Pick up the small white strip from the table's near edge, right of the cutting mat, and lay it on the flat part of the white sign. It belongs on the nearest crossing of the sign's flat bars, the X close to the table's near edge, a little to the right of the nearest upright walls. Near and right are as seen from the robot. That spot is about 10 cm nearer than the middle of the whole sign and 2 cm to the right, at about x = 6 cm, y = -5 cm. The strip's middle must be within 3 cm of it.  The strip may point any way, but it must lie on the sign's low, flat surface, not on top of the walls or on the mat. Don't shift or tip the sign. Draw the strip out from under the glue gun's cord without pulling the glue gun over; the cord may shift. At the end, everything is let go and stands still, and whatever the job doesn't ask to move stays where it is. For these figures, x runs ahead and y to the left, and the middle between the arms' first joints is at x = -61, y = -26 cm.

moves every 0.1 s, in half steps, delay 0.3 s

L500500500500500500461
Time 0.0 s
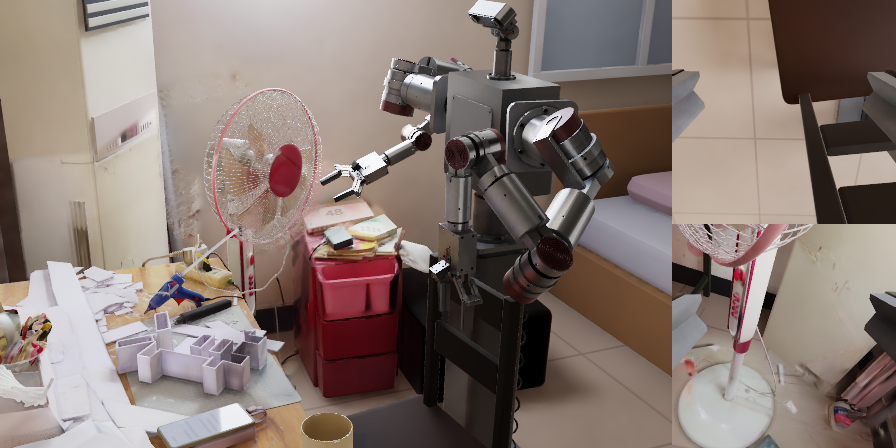C520 R491690835413539470458471586083e610615889 L560688607502600499466502594082e596641581

L499498497500498500461
R501502503 L499498497500498500472
L499500497500500500491
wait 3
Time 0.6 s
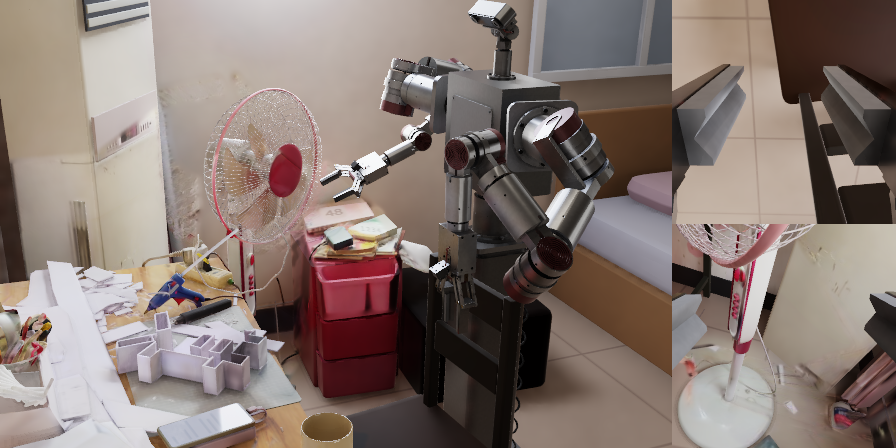C520 R491690835413539470458471586083e610615889 L560688607502600499466502594044e596641581

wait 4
L495500507502500501500e500500500
L482506521506504502500e494504504
L464512540513508505500e490508509
L447516559519510507500e484510514
L430520575522514510500e479512518
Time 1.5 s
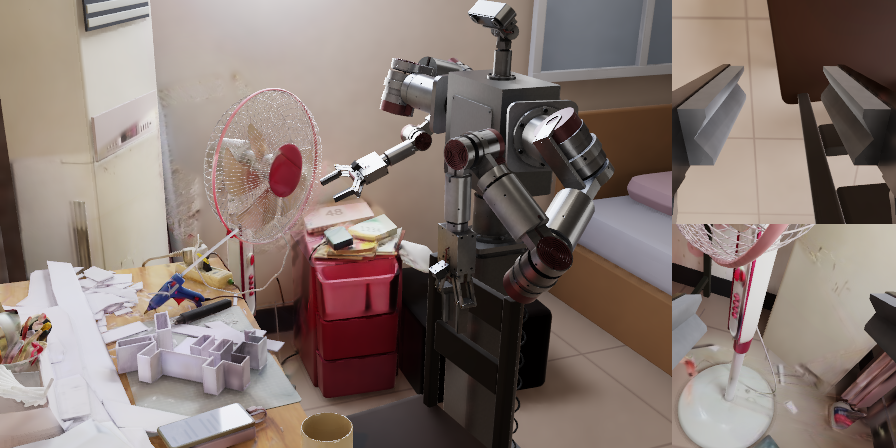C520 R491690835413539470458471586083e610615889 L557689610501600502467498595044e595641581

L415522588525516513500e472514524
L400524600526516516500e468516529
L388524604527518518500e465516532
L377522606526520522500e463518538
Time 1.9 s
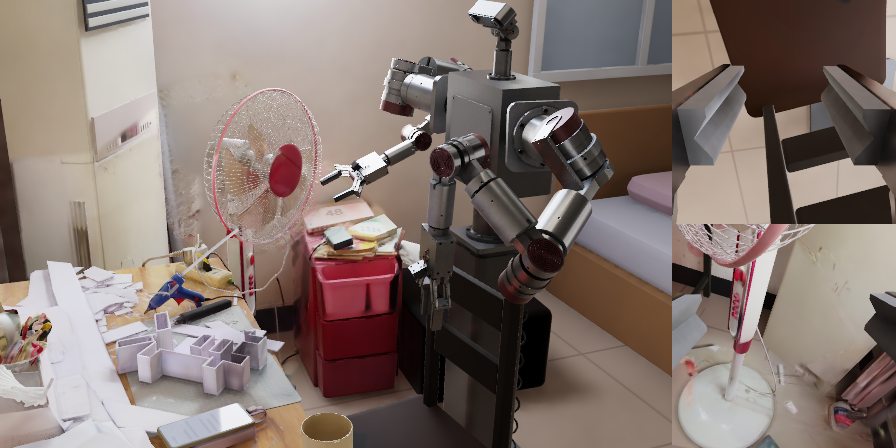C520 R491690835413539470458471586083e610615889 L544692624495598517477483596044e591643585

L368522606522518527500e462518541
L363520604521518531500e463518544
L361520597516518533500e464518547
L362520588510516538500e465518549
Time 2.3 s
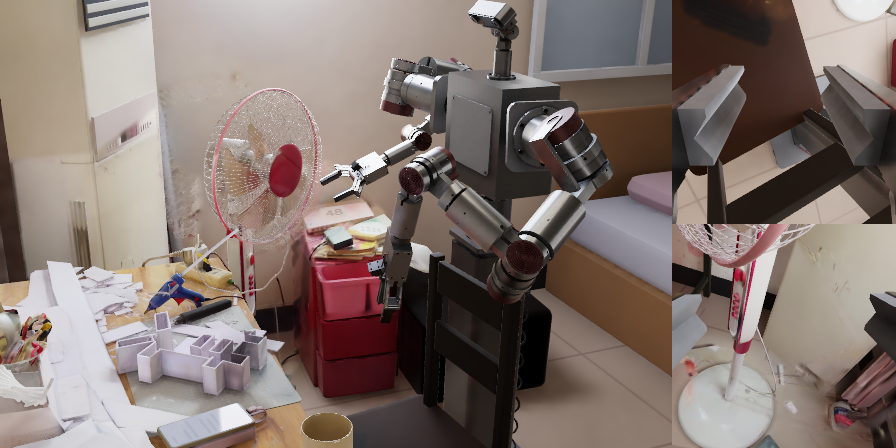C520 R491690835413539470458471586083e610615889 L518697645483592536496463593044e584647592

L364520583507516541500e469516550
L371520575503518539500e469514550
L378518567497516539500e468512552
L387512559492514540500e473510552
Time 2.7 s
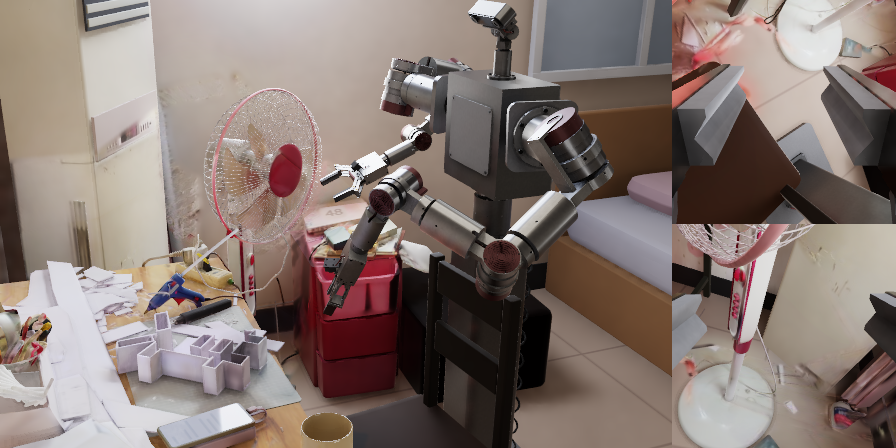C520 R491690835413539470458471586083e610615889 L489701663464581547520458588044e577650602

L400510553490516541500e478510549
L410506548488514538500e481508546
L422504544487512536500e482506544
L435500538487512531500e485504541
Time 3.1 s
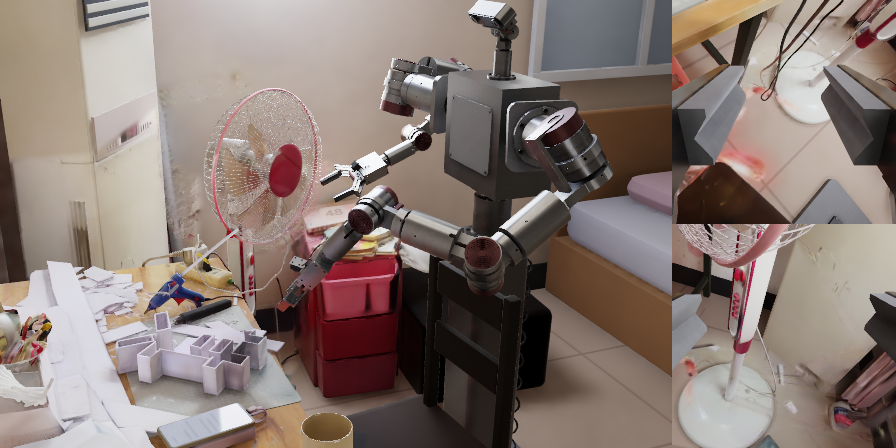C520 R491690835413539470458471586083e610615889 L464704675447570548542472586044e572652612

L448498532488510528500e487502536
L460494528490508522500e490502528
L474496520490508516500e493500521
L484496514495504509500e495500513
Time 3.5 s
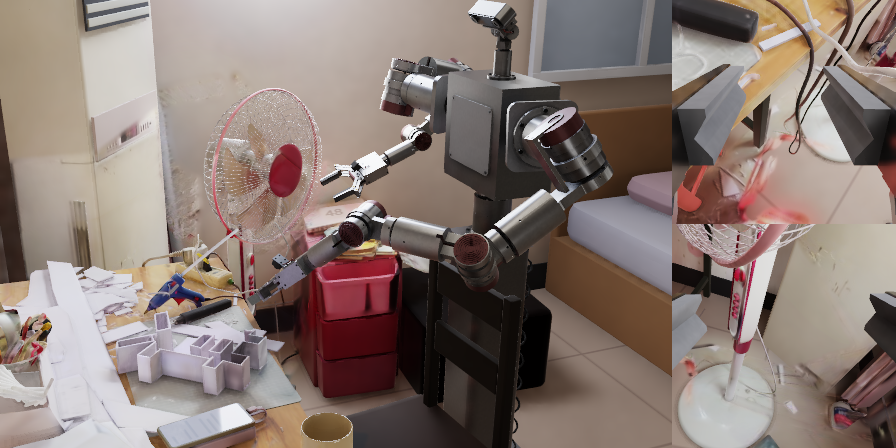C520 R491690835413539470458471586083e610615889 L450705682435560547553492584044e569653619

L494498506e499500504
hold
hold
hold
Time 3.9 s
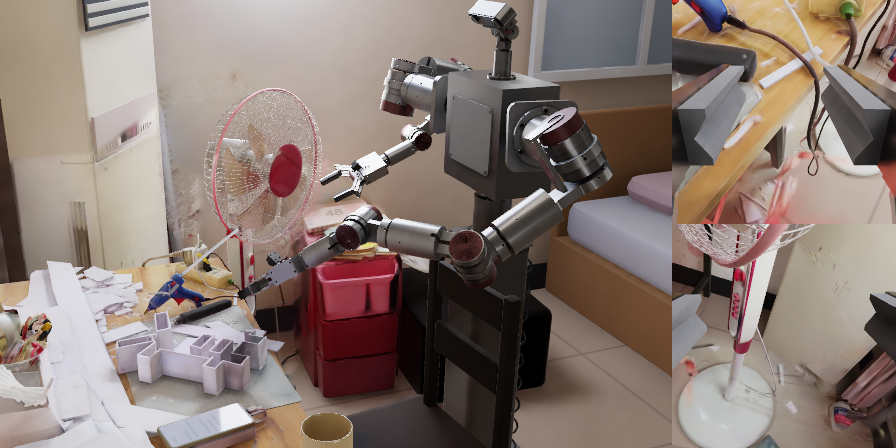C520 R491690835413539470458471586083e610615889 L446704685432557546556500583044e567653623

hold
L492504504500502500464
L482508508500502500464
L479504512502500501476
L483504513502502501494
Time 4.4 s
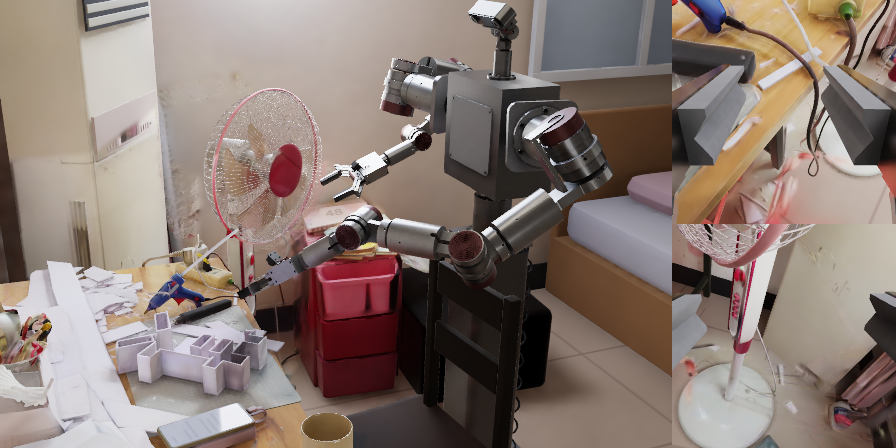C520 R491690835413539470458471586083e610615889 L445705685433557546557500582023e566653624

L486506510
L486502510
L490500509
L493502508
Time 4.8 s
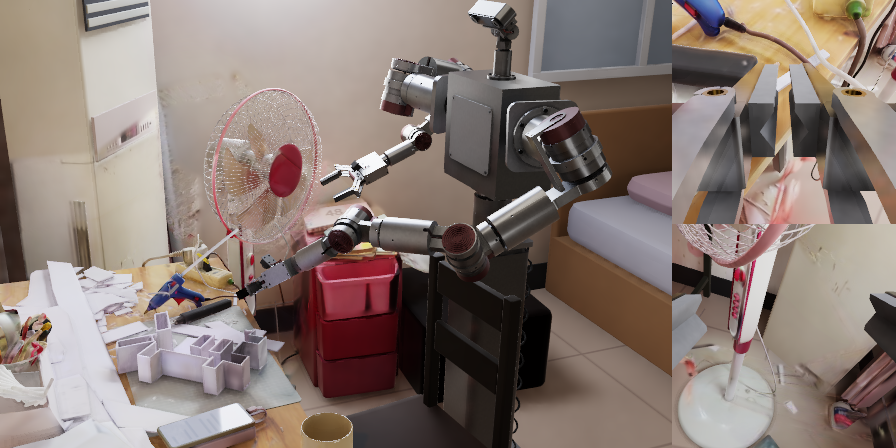C520 R491690835413539470458471586083e610615889 L442707687433557547558500582006e564651628

L492508504
L492508505
L494506506
L494504506
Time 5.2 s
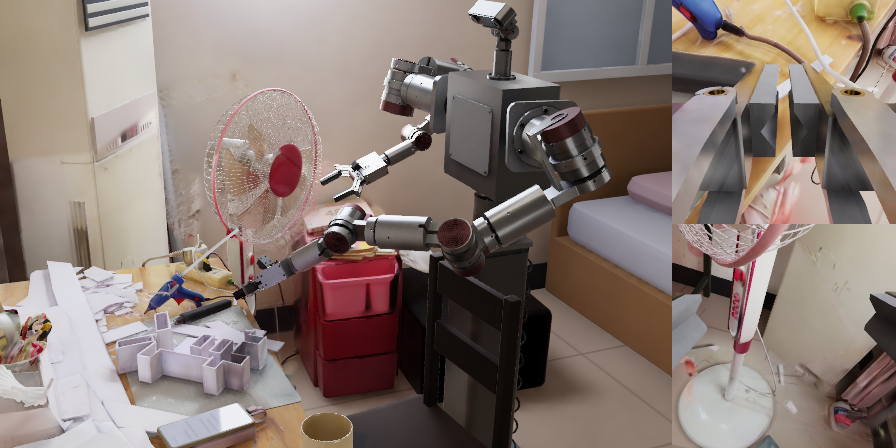C520 R491690835413539470458471586083e610615889 L440708688433557547558500582006e562649631

L494504504
L496504505
L496504505500502500500
L497502503
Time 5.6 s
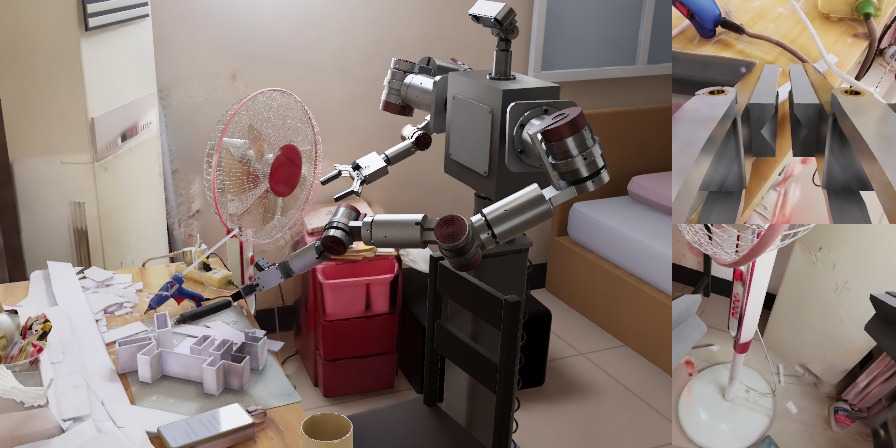C520 R491690835413539470458471586083e610615889 L439709688433557547558500582006e561648634

L496500505
L499504504
L499504502
L499504502
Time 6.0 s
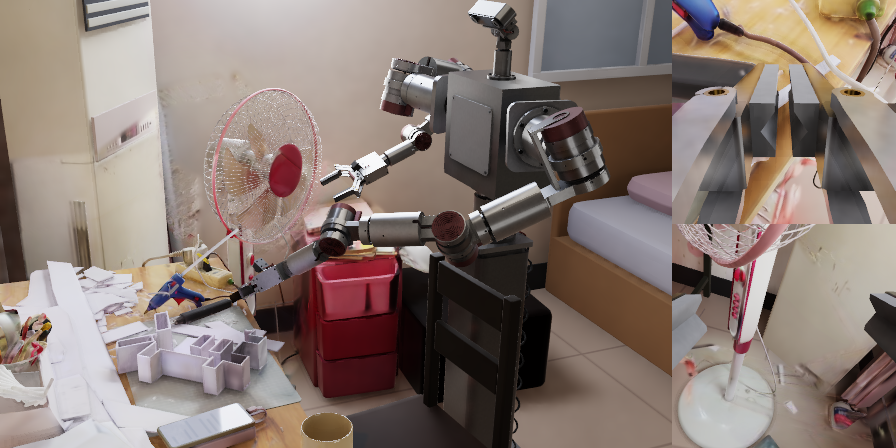C520 R491690835413539470458471586083e610615889 L438710689433557548559501581006e560647636

L499504502
L497504501
L497504501
L499504504
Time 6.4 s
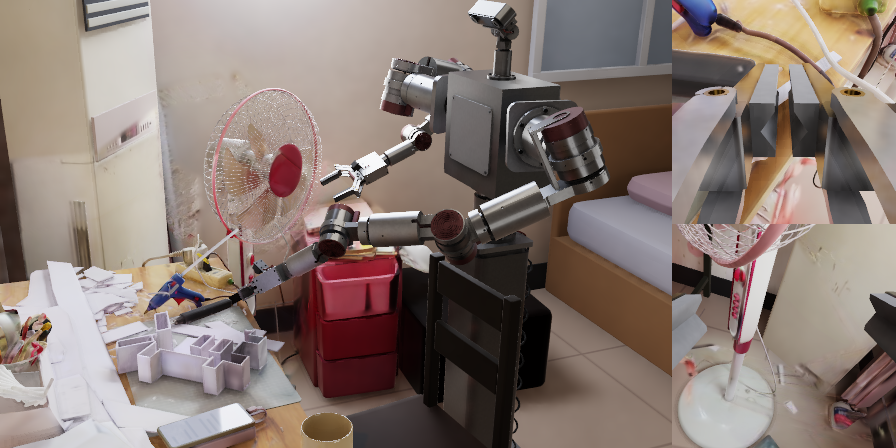C520 R491690835413539470458471586083e610615889 L438711689433557548559500581006e559647637

hold
L499502502
L500504500
L502506501
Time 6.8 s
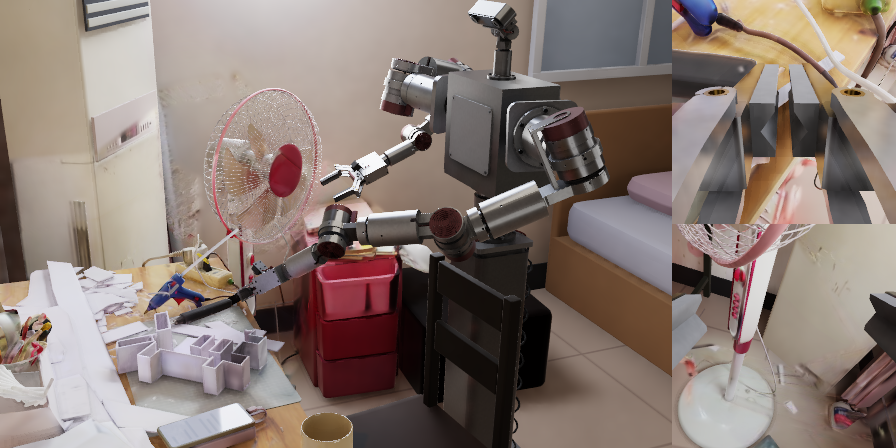C520 R491690835413539470458471586083e610615889 L437711689433557548558501581006e559646638

hold
hold
hold
hold
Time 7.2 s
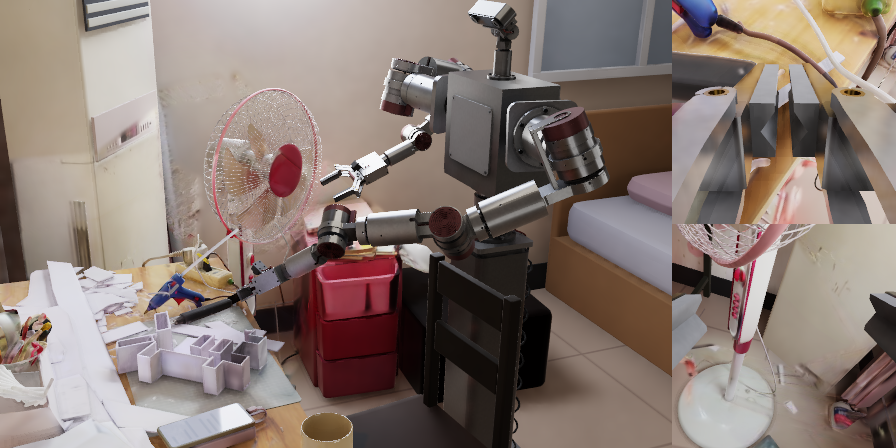C520 R491690835413539470458471586083e610615889 L437711689433557548558501581006e559646639

hold
L500504500
L500506500
L503504503501486498500
L504502506501472498500
L514510507495470502500
L516504514494468504500e539554510
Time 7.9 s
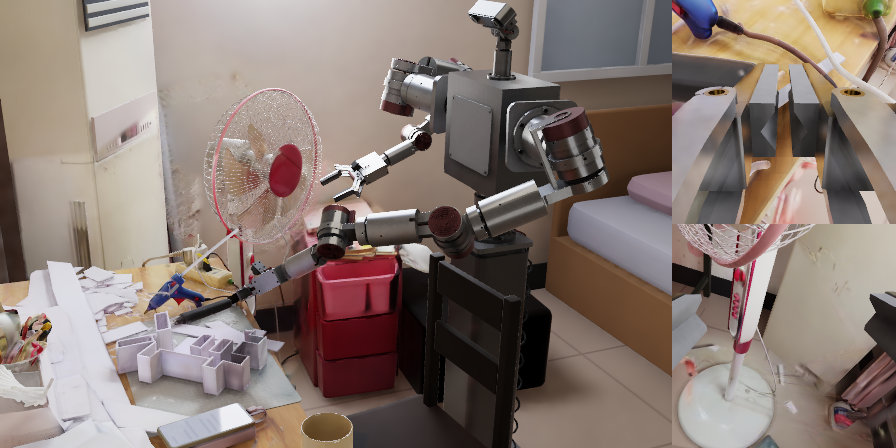C520 R491690835413539470458471586083e610615889 L437711690432556546554497584006e560647639

L518502515494464504500e538552531
L517502511494462504500e534542546
L516504508495464502500
L516506504496470501500
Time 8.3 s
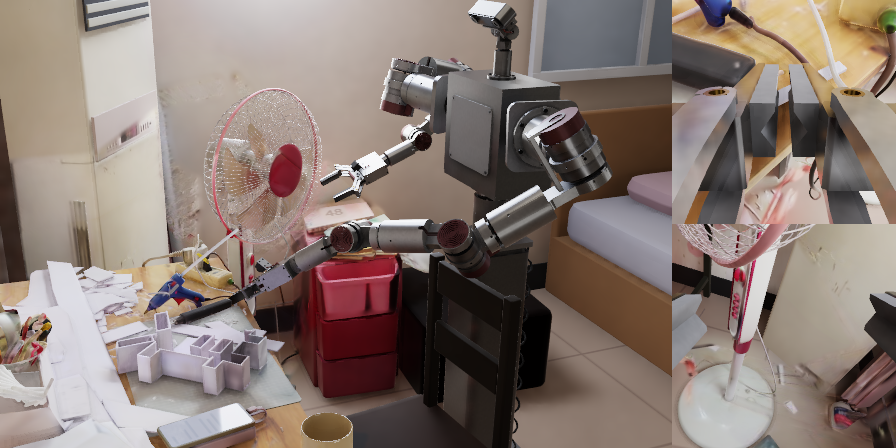C520 R491690835413539470458471586083e610615889 L438711690423557530534498594006e565654640

L515502495498472499500
L514504486498472499500
L512504479498482499500
L513502477498492499500e500502477
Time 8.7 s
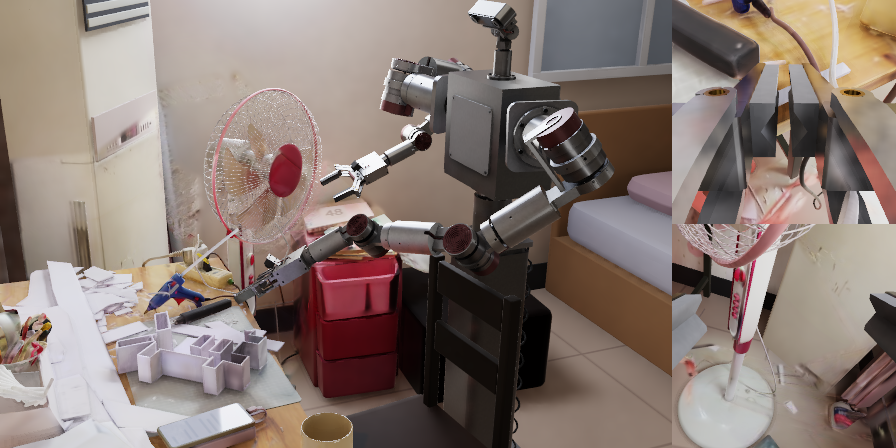C520 R491690835413539470458471586083e610615889 L441711690418556508510500599006e569659648

L509504480e496498471
L507502475
L510502472
L508504477
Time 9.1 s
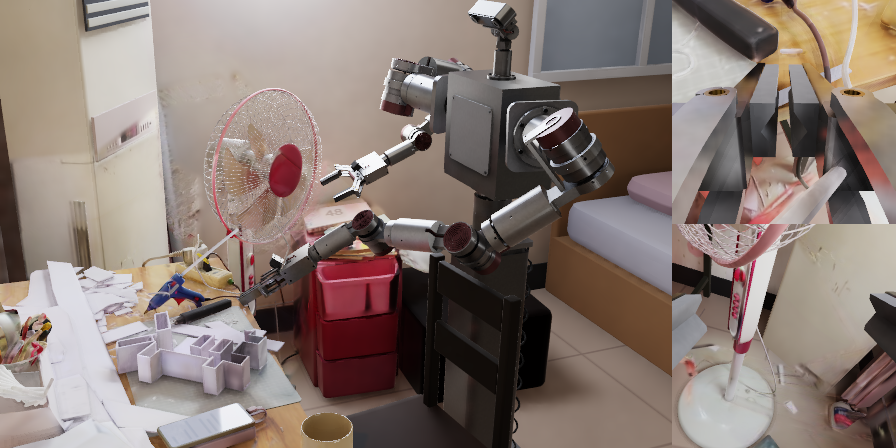C520 R491690835413539470458471586083e610615889 L443711687418557501502500600005e570659649

L508504477
L511504474e503502463
L507500479e499498468
L501494485
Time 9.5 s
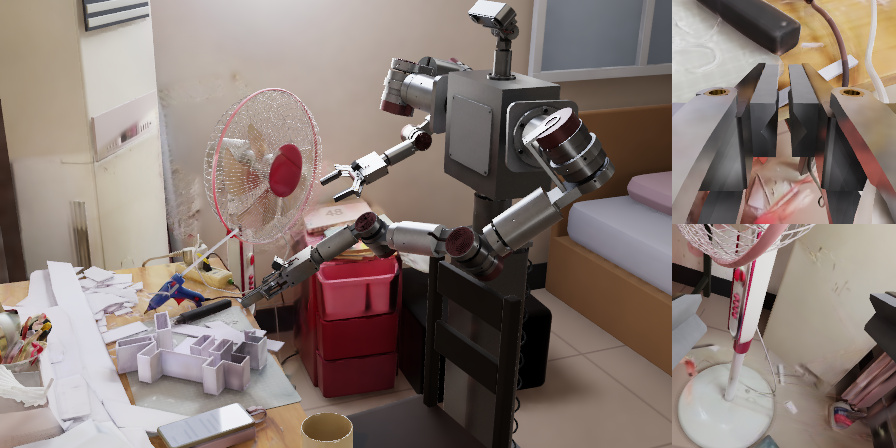C520 R491690835413539470458471586083e610615889 L445711683418557501501499600005e570660644

L499488496
L501486498
L495486507502516501500
L491490514502530501500
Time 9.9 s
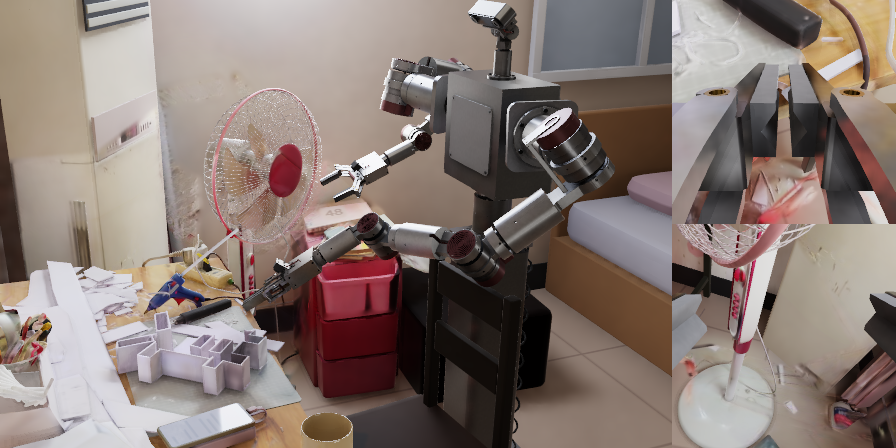C520 R491690835413539470458471586083e610615889 L446711680418558500501500600005e570660639

L494494500502518501500
L493492502500516500521
L492492510500524500521
L492490505502520501514
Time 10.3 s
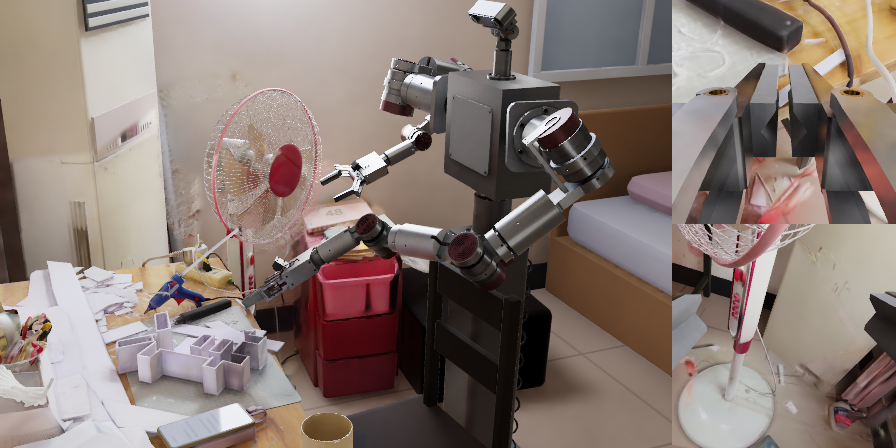C520 R491690835413539470458471586083e610615889 L445710681419558511514500599005e570659634

L493492502502518501500
L492494505500518500500
L490492503500516500500
L494492506502514501500
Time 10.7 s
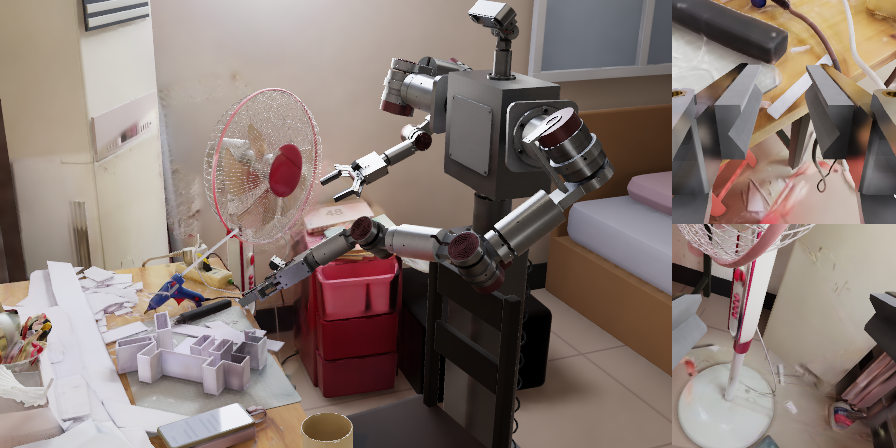C520 R491690835413539470458471586083e610615889 L444709684422557525530500595025e568656628

L494492504502514501500
L494494504500514500500e483468481
L493492502502510501500
L491490501502510501500
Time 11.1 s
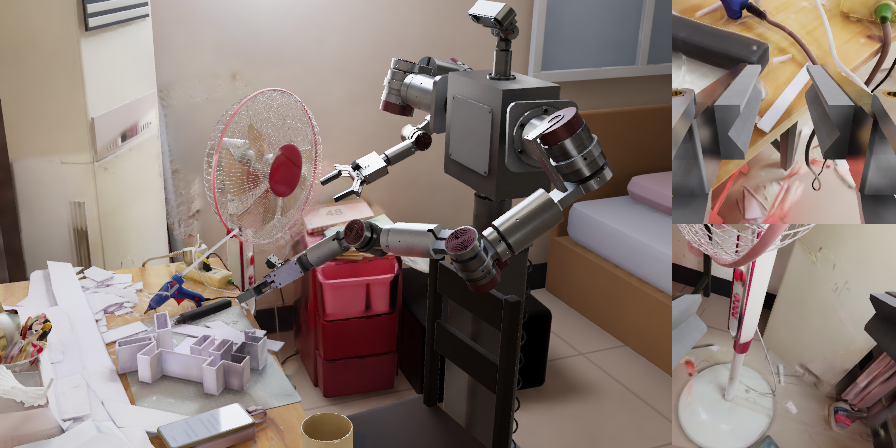C520 R491690835413539470458471586083e610615889 L444708686426557534542500591026e566651624

L495494502500510500500
L493492502500508500500
L495494502
L495492502502504501500
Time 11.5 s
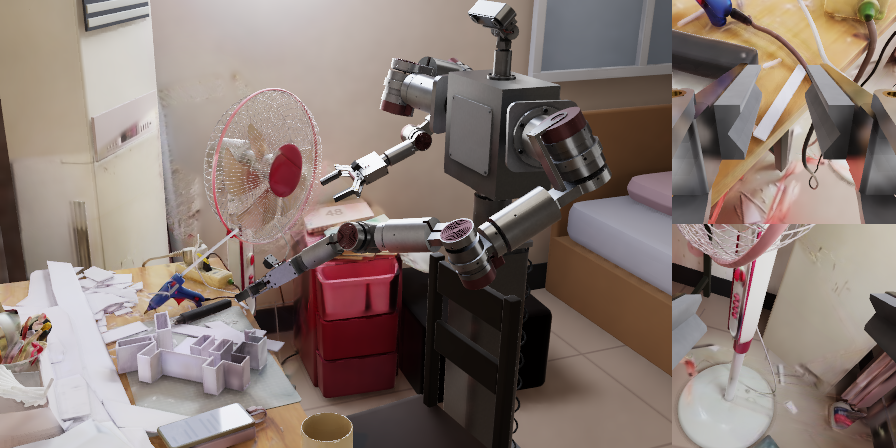C520 R491690835413539470458471586083e610615889 L443707687429557541549500587026e563646622

L497496503500508500500
L497494501503508499500
L495492502503506499500
L495494502503506499500
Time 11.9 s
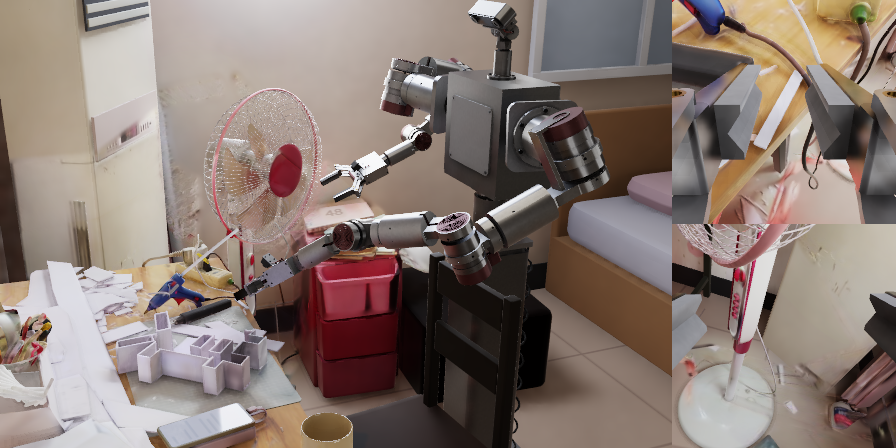C520 R491690835413539470458471586083e610615889 L442707688431558544554500584026e561642622

L496494505502506501500
L497494508504506499500
L498496506503508499500
L497496508503504497500
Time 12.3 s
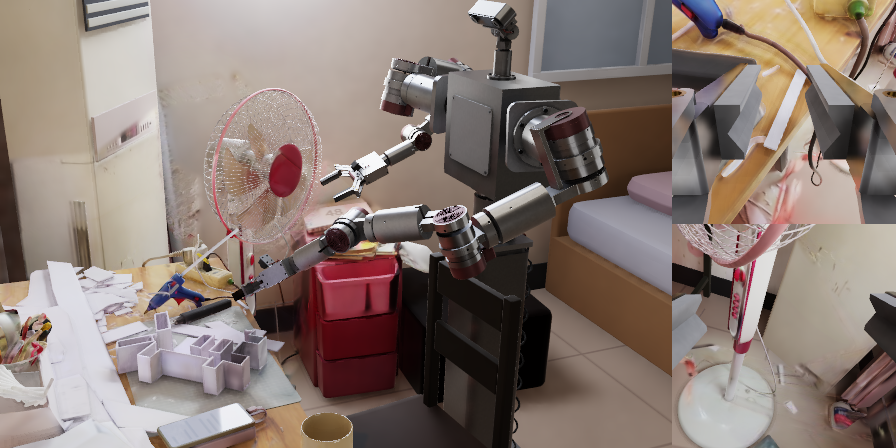C520 R491690835413539470458471586083e610615889 L441706687434557548559501580026e559639624

L499496508
L501498504
hold
hold
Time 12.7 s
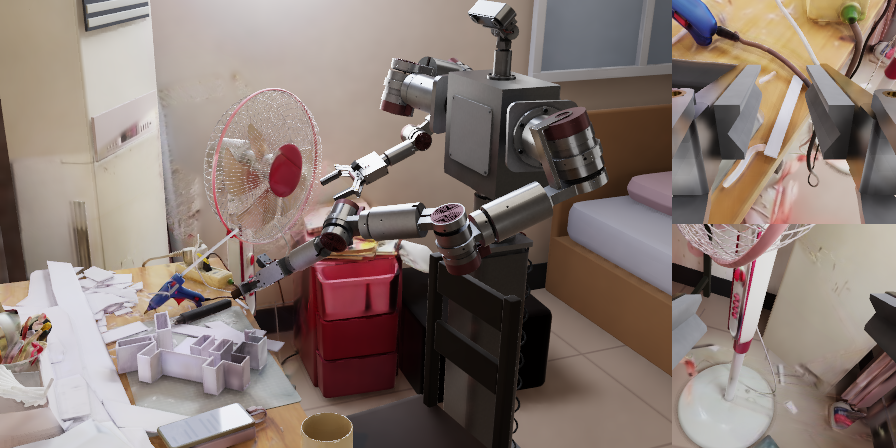C520 R491690835413539470458471586083e610615889 L441706688436558550562500579026e558640626

hold
L497504501500502500493
L496510505500502500493
L498512510503500499495
L498512510
L500508506
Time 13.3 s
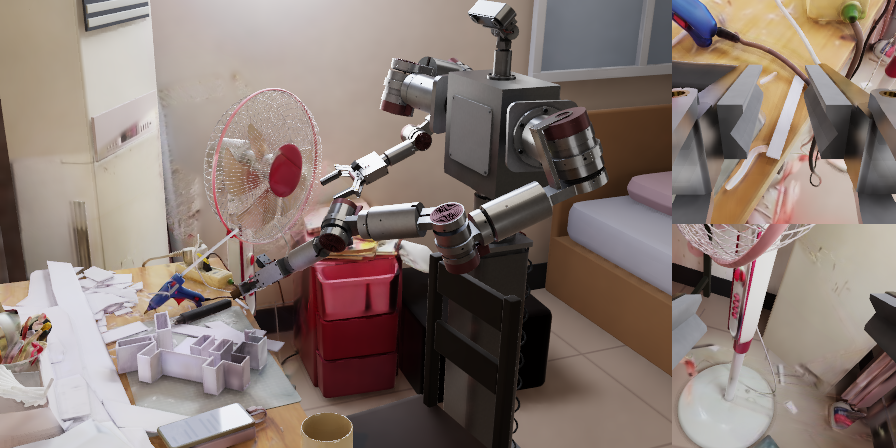C520 R491690835413539470458471586083e610615889 L440707688436558551562501578020e558640628

L502506507
L499508504
L499508504
L500506506
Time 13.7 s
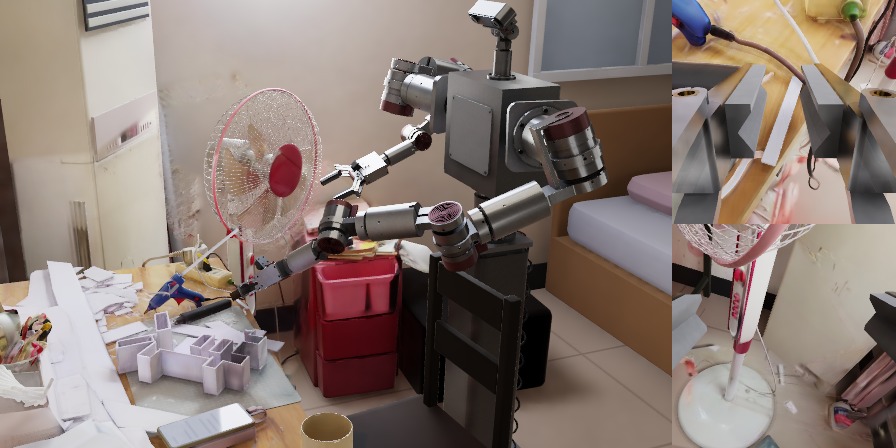C520 R491690835413539470458471586083e610615889 L440708689436557551563501578020e557641631

L501506504
L501506504
L501506504
L499506502
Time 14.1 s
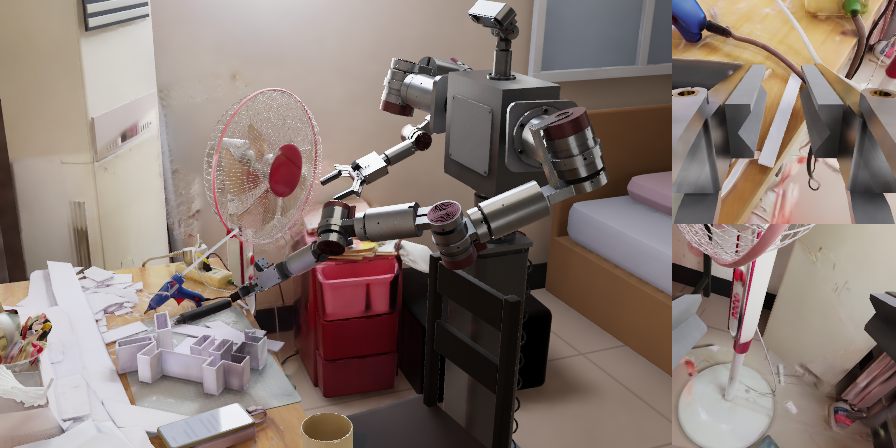C520 R491690835413539470458471586083e610615889 L440710690436557551563501578020e557641633

L500504500
L501504503
L501504503
L499504502
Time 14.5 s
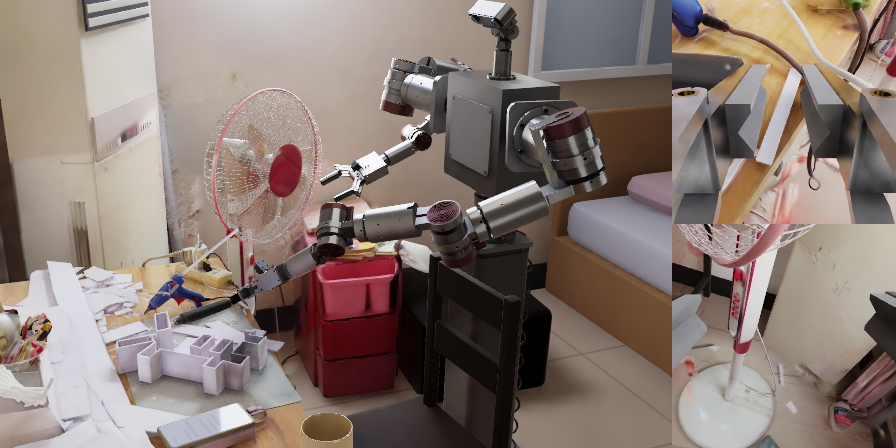C520 R491690835413539470458471586083e610615889 L440711690436557551563501578020e557641635

L500506500
L501504503
L499502502
L500504500
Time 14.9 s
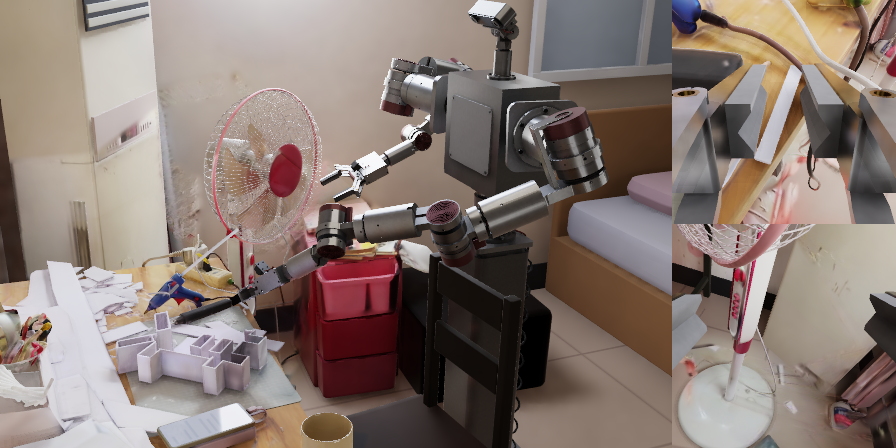C520 R491690835413539470458471586083e610615889 L439712690436557551562501578020e557641636

L501506503
L501506503
L502504501500500500486
L502504501500502500486
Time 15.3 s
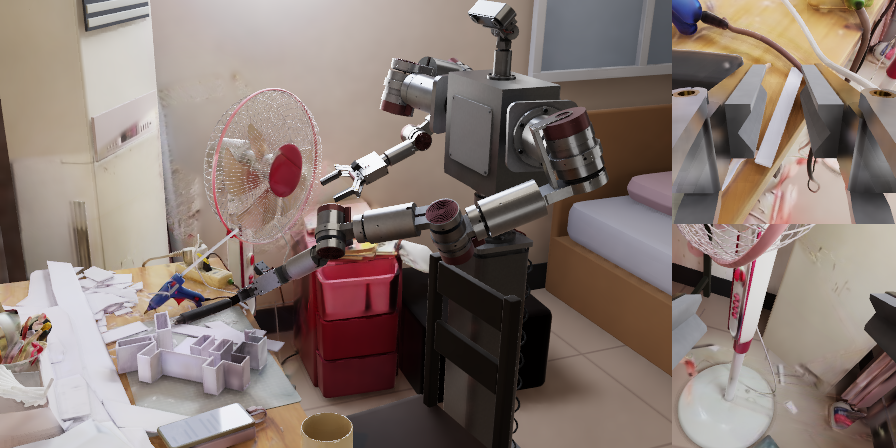C520 R491690835413539470458471586083e610615889 L439712690435556551562500578020e557641637

L503504499500502500492
hold
L503504499
hold
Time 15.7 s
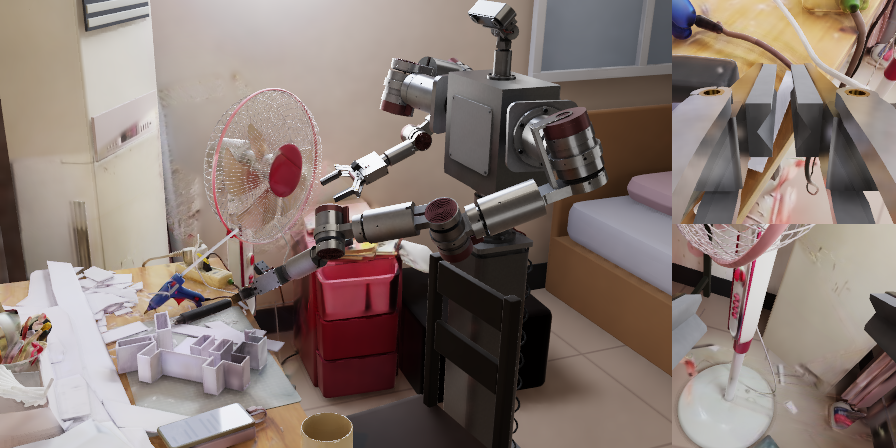C520 R491690835413539470458471586083e610615889 L439712691436556552563500578008e557641638

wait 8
L506502496
L512502491
L513506481
L512506479
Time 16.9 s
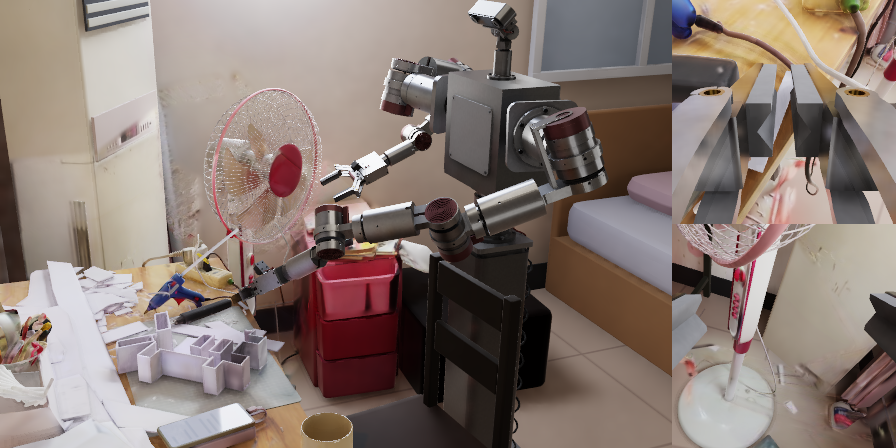C520 R491690835413539470458471586083e610615889 L440711691436556553563499578008e557642636

L507500486
L503496491
L501484485
L501474479498498499500
